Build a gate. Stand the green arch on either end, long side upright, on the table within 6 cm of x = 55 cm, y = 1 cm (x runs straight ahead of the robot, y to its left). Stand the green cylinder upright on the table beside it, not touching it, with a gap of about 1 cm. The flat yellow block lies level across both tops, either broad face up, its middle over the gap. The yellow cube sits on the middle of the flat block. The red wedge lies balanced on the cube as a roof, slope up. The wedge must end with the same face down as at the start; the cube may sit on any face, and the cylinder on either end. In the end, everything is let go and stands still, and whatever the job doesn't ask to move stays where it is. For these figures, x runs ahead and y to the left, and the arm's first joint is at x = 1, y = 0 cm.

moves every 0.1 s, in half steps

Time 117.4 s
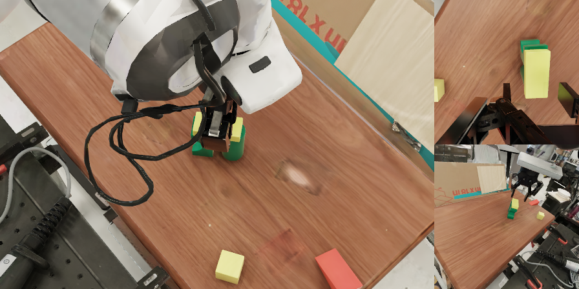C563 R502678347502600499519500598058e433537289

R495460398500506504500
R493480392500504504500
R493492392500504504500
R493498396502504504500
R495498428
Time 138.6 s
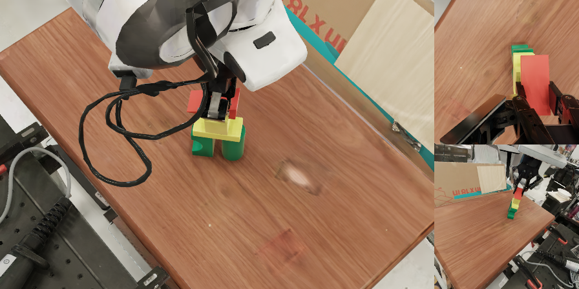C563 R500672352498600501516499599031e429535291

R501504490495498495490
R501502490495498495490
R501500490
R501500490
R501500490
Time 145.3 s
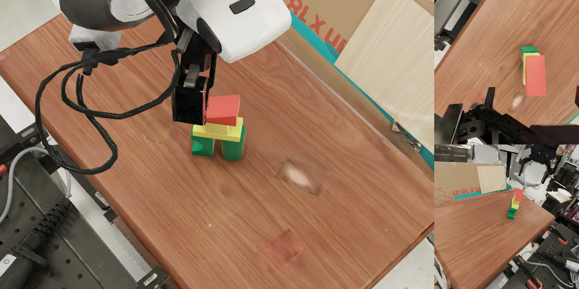C563 R496655347499600499516501599089e415528284

done
